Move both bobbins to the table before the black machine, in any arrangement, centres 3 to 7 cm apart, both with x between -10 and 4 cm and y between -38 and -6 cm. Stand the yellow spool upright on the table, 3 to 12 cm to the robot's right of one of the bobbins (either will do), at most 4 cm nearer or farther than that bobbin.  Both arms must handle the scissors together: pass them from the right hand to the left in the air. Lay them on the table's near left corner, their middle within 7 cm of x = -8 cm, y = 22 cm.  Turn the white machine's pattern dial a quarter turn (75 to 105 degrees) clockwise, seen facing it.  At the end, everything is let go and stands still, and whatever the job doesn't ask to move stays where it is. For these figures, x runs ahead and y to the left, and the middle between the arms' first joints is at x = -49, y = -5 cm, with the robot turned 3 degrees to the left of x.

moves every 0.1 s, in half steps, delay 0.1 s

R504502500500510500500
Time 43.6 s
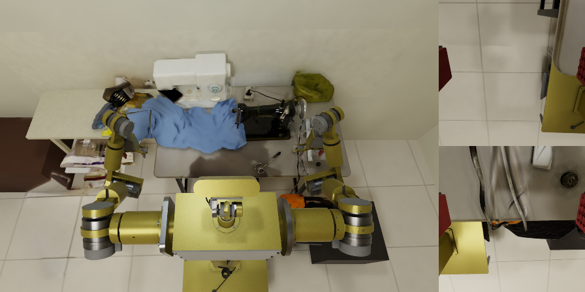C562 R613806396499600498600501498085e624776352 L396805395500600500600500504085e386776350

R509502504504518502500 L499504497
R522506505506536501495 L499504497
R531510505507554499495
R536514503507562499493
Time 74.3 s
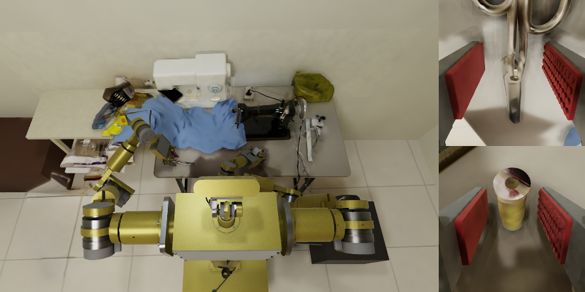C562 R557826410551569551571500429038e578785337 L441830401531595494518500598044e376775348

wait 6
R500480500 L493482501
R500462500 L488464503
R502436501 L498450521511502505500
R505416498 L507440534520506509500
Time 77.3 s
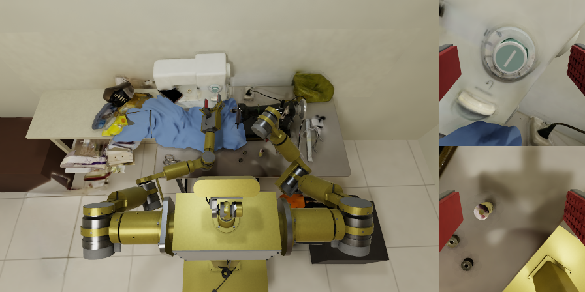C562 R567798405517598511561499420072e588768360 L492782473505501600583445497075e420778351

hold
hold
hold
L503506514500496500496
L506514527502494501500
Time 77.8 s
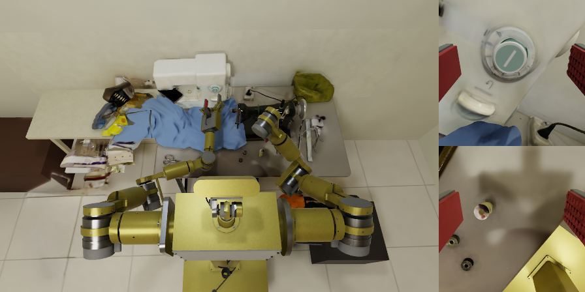C562 R567798405517598511561499420072e588767360 L493783473504501600583445497075e422777352

L512518542502490501489
L515522557502488501492e597452507
L512508547502494501494e568456508
L503504534
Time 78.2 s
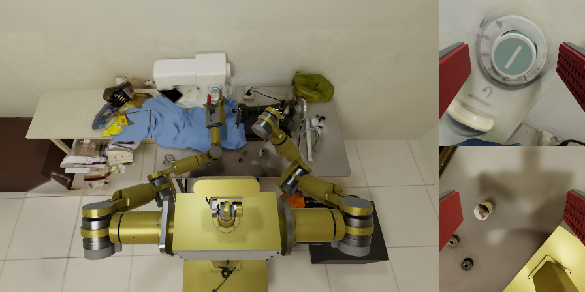C562 R567798405517598511560499420072e588767360 L494786482498499600583445501063e434771354

L500496520
L500496504
hold
hold
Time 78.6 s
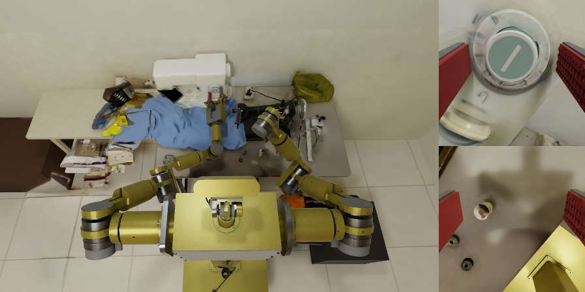C562 R567798405517598511560499420072e588767360 L495787487498500600584445502062e438765357

hold
L498500499
L496502498
L498502499500500500495
L500500500500500500495
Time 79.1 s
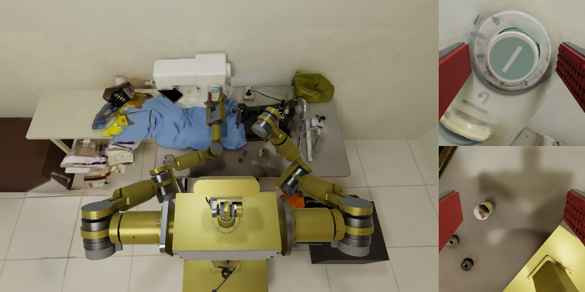C562 R567798405517598511560499420072e588767360 L495787486497500600583445502062e438765357

L500500500500500500492
L500500500500500500492
L500500500500500500492
L500500500500500500492
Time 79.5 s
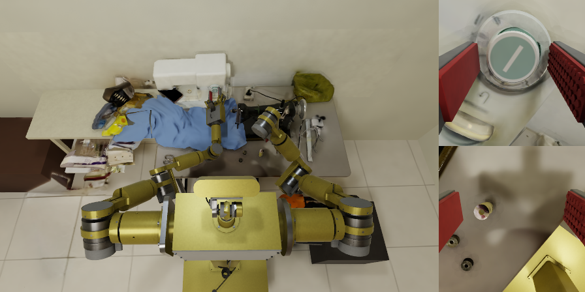C562 R567798405517598511560499420072e588767360 L495787486497500600583445502051e437765357

L500500500500500500492
L500500500500500500493
hold
hold
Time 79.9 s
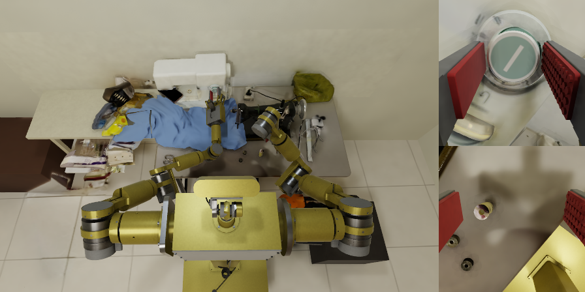C562 R567798405517598512560499420072e588767360 L495787486497500600583445502042e437765357

hold
L500500500500500500507
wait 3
L500500500498500545500
L500500500497500592500
L501500498498502600506
L501500498496502599500e498508495
L498500499496500599500e504508491
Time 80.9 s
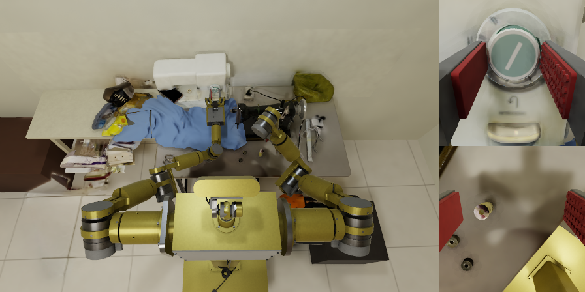C562 R567798405517598512560499420072e588767360 L495787486498500600600509502040e437765358

L496504500497498597500
L500500500496500599506
L502498501496502599500
L500500500499502552500
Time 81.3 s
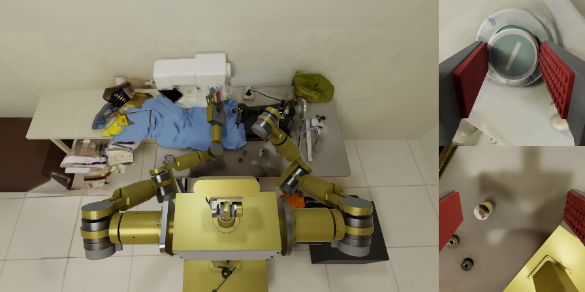C562 R567798405517598512560499420072e588767360 L495787486497500600570571502039e437765357

L500500500499500506500e504508491
Le506508492
hold
hold
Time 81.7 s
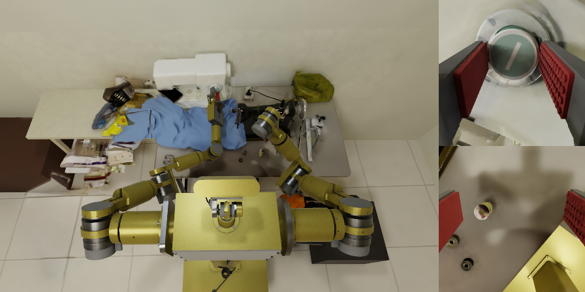C562 R567798405517598512560499420072e588767360 L495787486497501600552585501039e437766357

hold
L503500488500500500529
L506498476500500500529
L507498453501500498522
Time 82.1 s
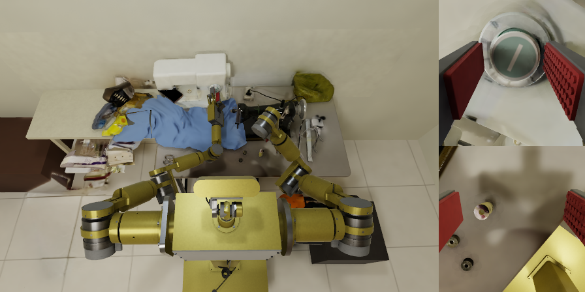C562 R567798405517598512560499420072e588767360 L495786484497500600552585501053e436768355

L512496433501500498506e487562449
L511500446e496554448
L502506466
L500506485
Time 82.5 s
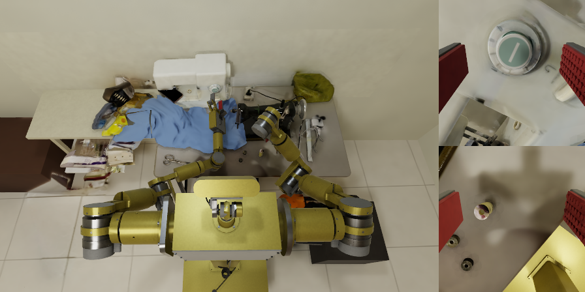C562 R567798405517598512560499420072e588767360 L497785474497500600553585501067e435776348

hold
hold
hold
hold
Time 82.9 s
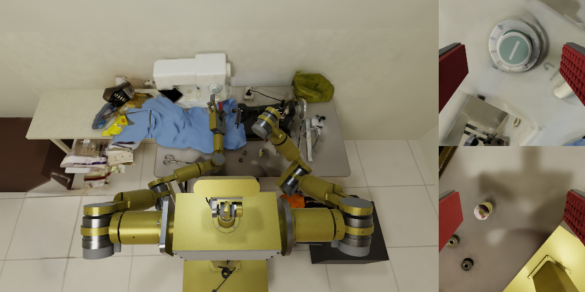C562 R567798405517598512560499420072e588767360 L497785472497500600553585501067e434777347

hold
hold
hold
hold
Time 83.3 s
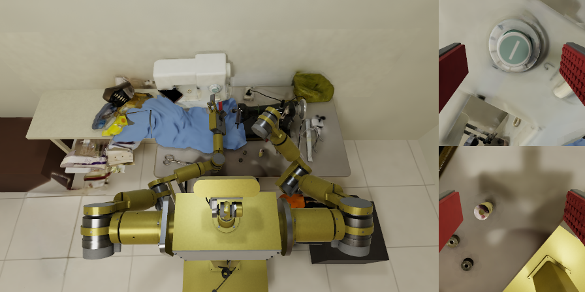C562 R567798405517598512560499420072e588767360 L497785472497500600553585501067e434777347

hold
hold
hold
hold
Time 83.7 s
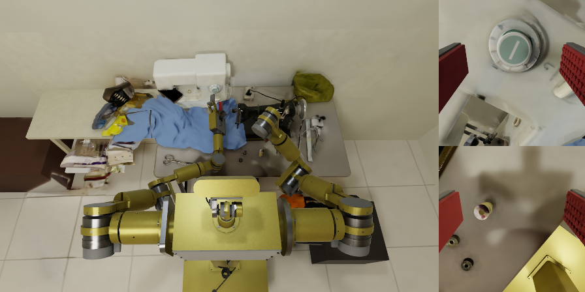C562 R567798405517598512560499420072e588767360 L497785472497500600553585501067e434777347

hold
hold
hold
hold
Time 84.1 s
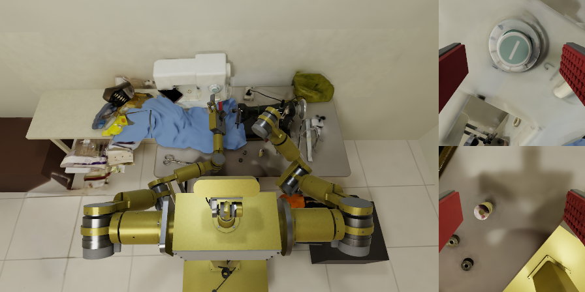C562 R567798405517598512560499420072e588767360 L497785472497500600553585501067e434777347

done
